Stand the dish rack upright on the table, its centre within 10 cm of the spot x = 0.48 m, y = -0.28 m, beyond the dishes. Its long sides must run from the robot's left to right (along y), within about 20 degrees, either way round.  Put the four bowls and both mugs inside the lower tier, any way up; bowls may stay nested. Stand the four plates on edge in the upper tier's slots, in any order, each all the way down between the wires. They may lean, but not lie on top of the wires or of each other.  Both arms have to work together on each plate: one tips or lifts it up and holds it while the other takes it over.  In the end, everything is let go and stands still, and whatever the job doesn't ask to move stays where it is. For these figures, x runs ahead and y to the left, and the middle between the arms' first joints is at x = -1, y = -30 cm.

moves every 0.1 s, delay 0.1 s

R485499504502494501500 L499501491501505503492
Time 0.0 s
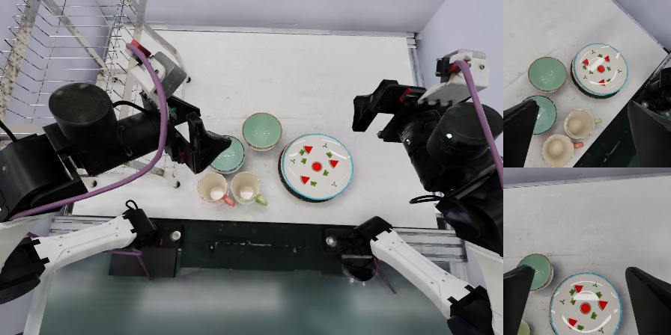C572 R560612320493531595599517501092 L486608307577532556563476427091

R470498507505487503500 L499501482502511506492
R467498509506486503500 L498501480502512507494
R458494511508483505500 L498498475503515508491
R454488512510481506500 L498499472504517509492
R458485510510483506500 L499500475503516508494
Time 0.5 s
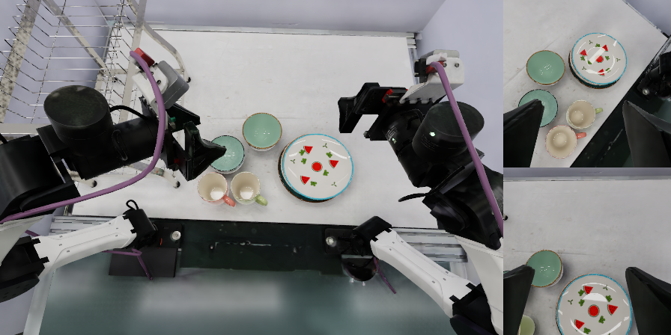C572 R553615322482530594597518513092 L485608302579536549558481421079

R455484511511481507500 L498502473503518509492
R452483511512480507500 L497503473503518510492
R457484509511482507500 L498502474503517509494
R454483508511480507500 L498502472503518509491
R452481508512479508500 L498505472503518510492
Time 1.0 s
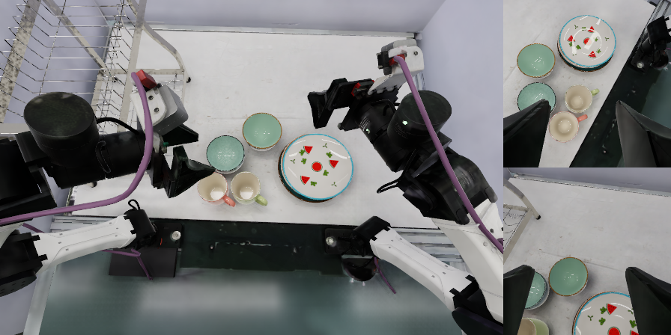C572 R538617328463524590592521533092 L483607293584541536543489411067

R458480506512481507500 L498505476502516509494
R454481506512480507500 L497504474502517509491
R452481506513478508500 L496503473503518510492
R457481504512480508500 L496502475503516508494
R455482504512479508500 L496504473503517509492
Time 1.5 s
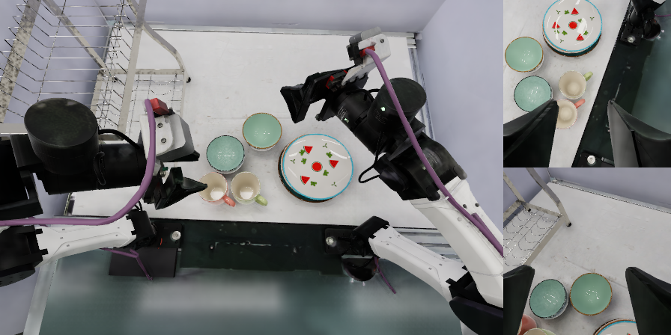C572 R524616333444515581582523553092 L483608284584549521527496404052

R454480504513479508500 L495505473502517510492
R459479503513481508500 L495504476502515509494
R456481503513480508495 L497502484502511506500
R454480502513478508495 L496504493501506504500
R459479500513481508500 L497503497500503503500
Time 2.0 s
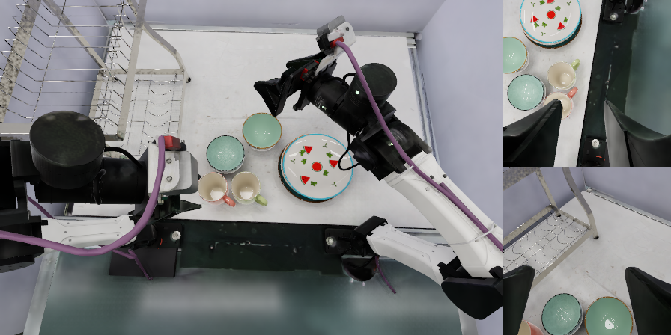C572 R510616338428506569568523570090 L482609276582557508510500400044

R457478500513479508500 L498501498
R456471499515478509500 L499499498
R461466498515480510500 L499498498
R458464498515480510500 L499498498
R457463497516478511500 L499498498
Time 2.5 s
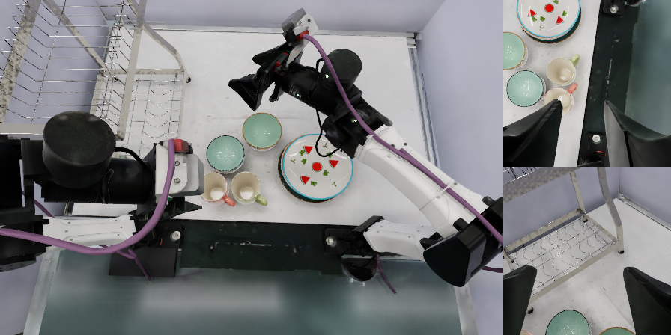C572 R496620343415500552551521583088 L482611276580559508509500400044

R462461496515481511500 L499498498
R460465497515480511500 L499498498
R458468497514479510500 L499498498
R463467495513480510500 L500498498
R461470496512479510500 L500498498
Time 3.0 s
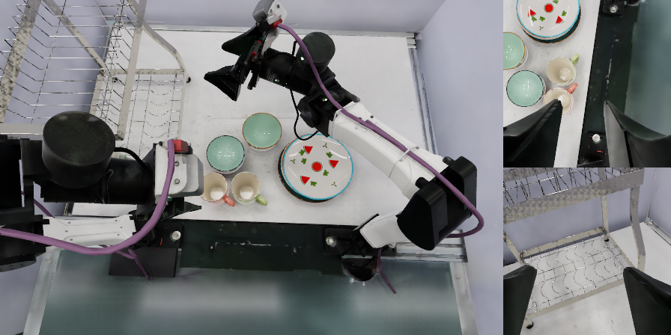C572 R481617347406490532530515594088 L482611276580559507509500400044

R461473495512479510500
R464471494511481509500
R463475493510483508500
R467478490508486506500
R469476490508488507500
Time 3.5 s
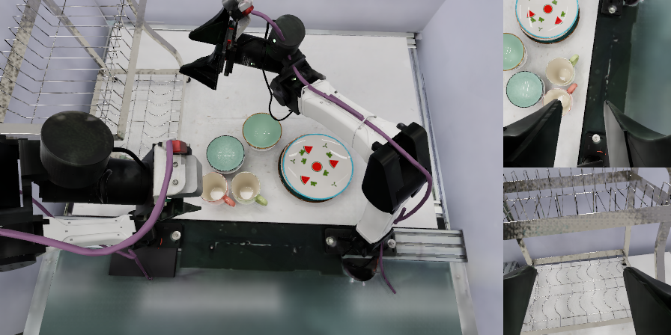C572 R467616351402483511509508599088 L482610276581559507508500400044

R476479491506491506500
R480483492504494504500
R484485493503496503500
R485484493502497503500
R486486493502498502500
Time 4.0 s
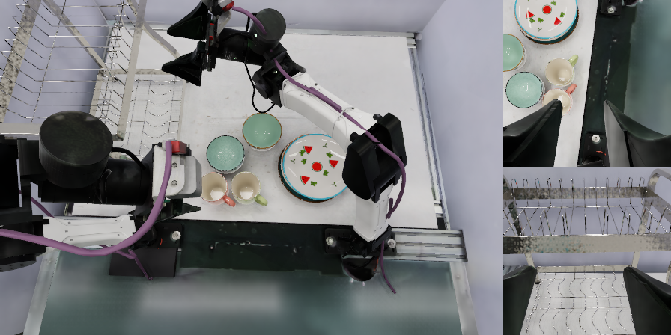C572 R458614351402479502501503600088 L482610275581559506507500400044

R486490494
R487491496
R487492497
R488491498
R491491499
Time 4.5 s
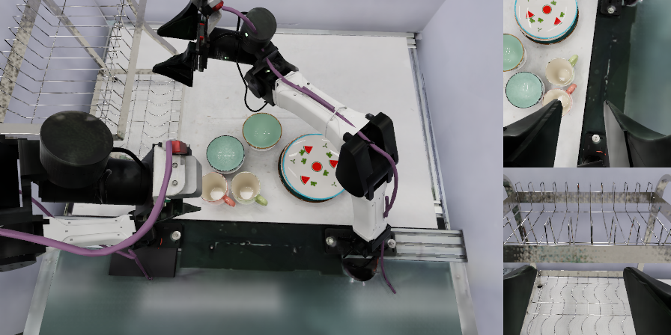C572 R454613349402479499498503600088 L482610275581559506507500400044

R494491499
R496490500
R497489500
R497489500
R497489500
R497489500
R497490499
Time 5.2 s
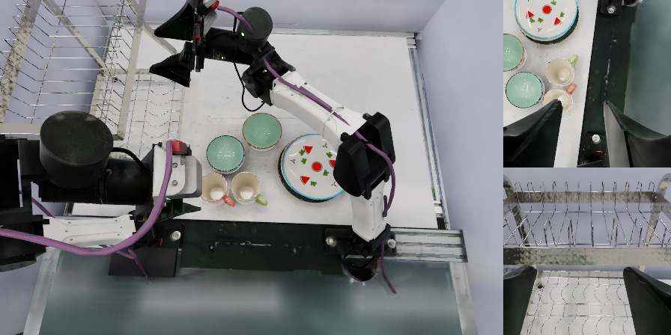C572 R453613349402479499498503600088 L482610275581559506507500400044

R498495499
R498499500
hold
hold
hold
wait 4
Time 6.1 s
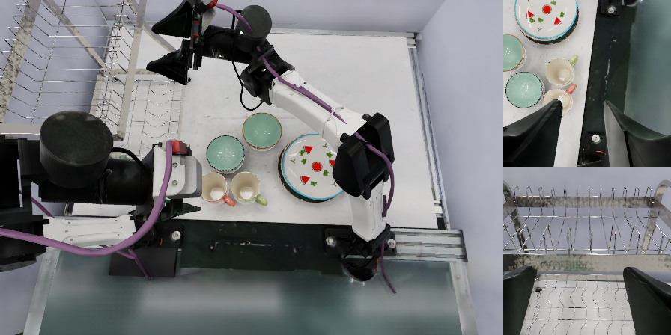C572 R452611349403478500499502600088 L482610275581559506507500400044

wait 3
R492497496
R484494492
R476492489
R472494488
R472499493
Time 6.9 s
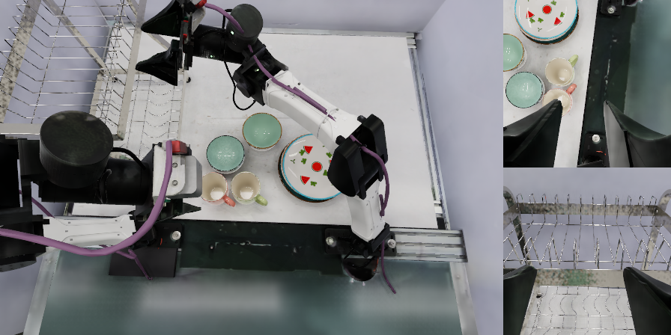C572 R447608347403476499498501600088 L482610275581559506507500400044

R474504499498502499500
R483507503498502498500
R485509504498502498500
R487506504
R487502502
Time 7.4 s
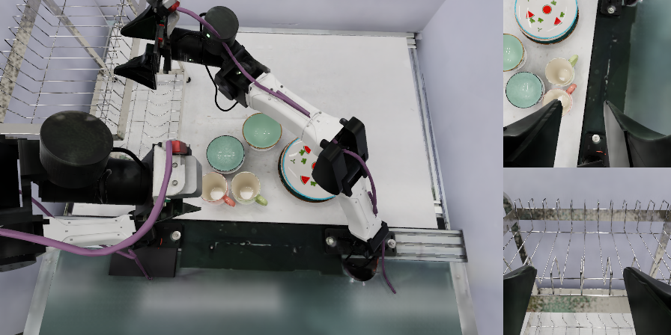C572 R438609345403477499499501600088 L482610275581559506507500400044

R489502500
R490505500499501499492
R492505500499501499492
R492505501499501500494
R492505501
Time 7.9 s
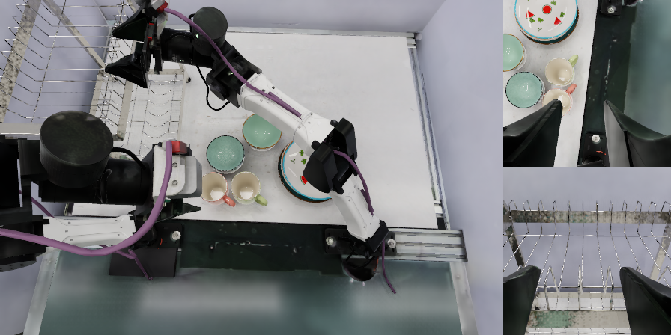C572 R434609346403477500500502600081 L482610275581559506507500400044

R492504501
R495503501500500500460
R498501500500500500460
R500500500500500500460
R501500502500500500460
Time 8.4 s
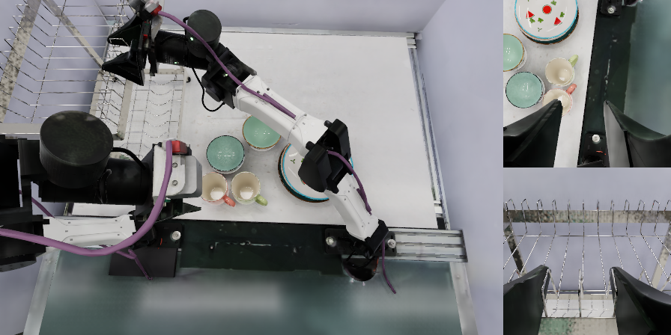C572 R431611345403477500499502600061 L482610275581559506507500400044

R501500502500500500460
R501500502500500500460
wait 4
R505500508500505500490
R509500514500510500490
R514500517500514500490
R519501518500518499490
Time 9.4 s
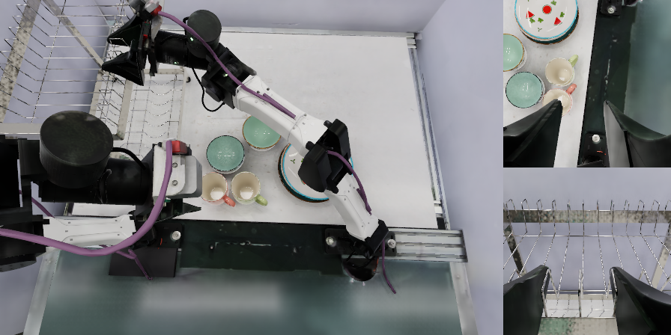C572 R431611345403477501500502600061 L482610275581559506507500400044

R524501520500521499490
R528501523499524498490
R530501526499526498490
R531501529499528498490
R531501531499529499490
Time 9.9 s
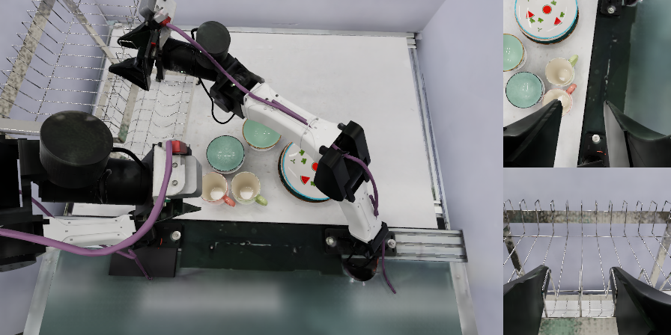C572 R436611344403477511511501599061 L482610275581559506507500400044

R532501534499531499490
R532501535499532499490
R533501538499533499490
R533501539499535499490
R533502541499536499490
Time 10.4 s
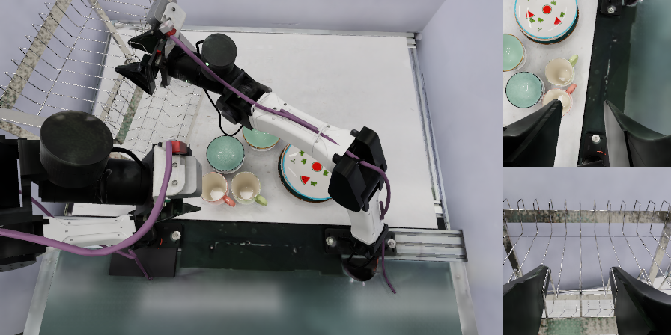C572 R440611344406477525525500597061 L482610275581559506507500400044

R534501543499538499490
R534502544499538499490
R535501545499539499490
R537502546498540499490
R538502547498541499490
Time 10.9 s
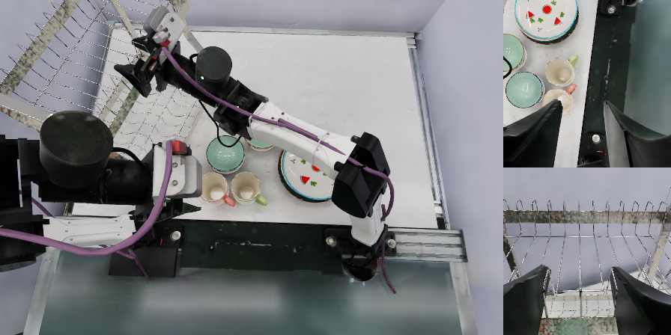C572 R440611344411476540541500591061 L482610275581559506507500400044

R540502548498541499490
R540502549498542499490
R540502549498542499490
R539502549498542499490
R537502549498541499490
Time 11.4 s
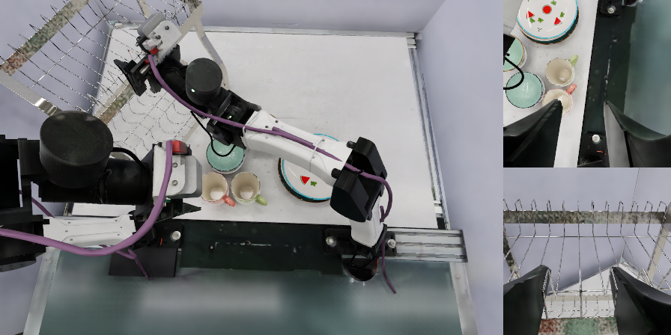C572 R441611347421476557559499581061 L482610275581559506507500400044

R537502549498541499490
R538502548498540499490
R539502547498540499490
R541502546498540499490
R543503546498540499490
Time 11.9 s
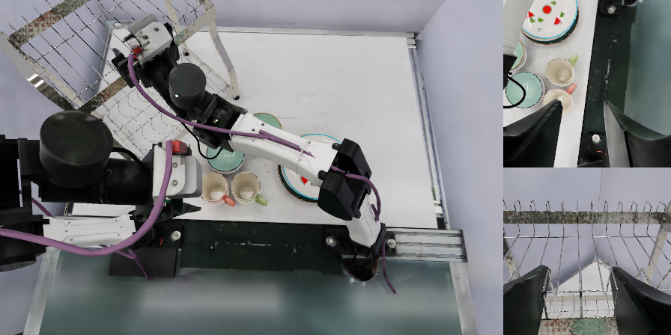C572 R440611352436476573575499566061 L482610275581559506507500400044

R545503546498539498490
R548503547498539498490
R551503548498539498490
R557503548498539498490
R563504548497539498490
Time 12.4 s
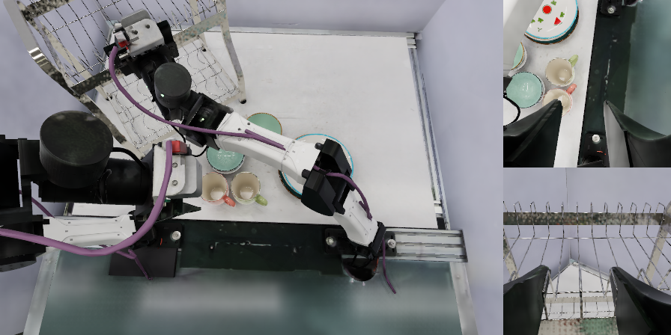C572 R442610359452475584587499549061 L482610275581559506507500400044

R560504542497534498490
R568504544497534498490
R563504540497530498490
R571504543497532498490
R566504539497529498490
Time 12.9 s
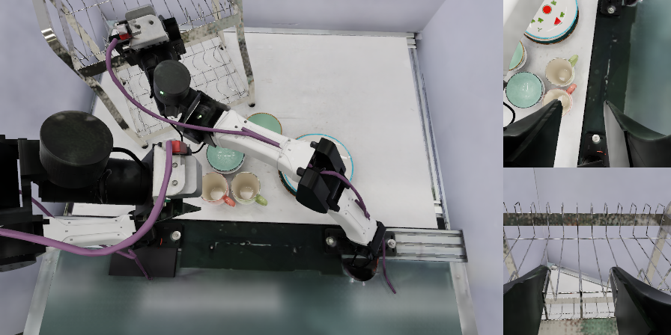C572 R447610364465474590593499536061 L482610275581559506507500400044

R575504540497530498490
R569504535496527498490
R577505535496528498490
R570505533495526498490
R579505532495526497490
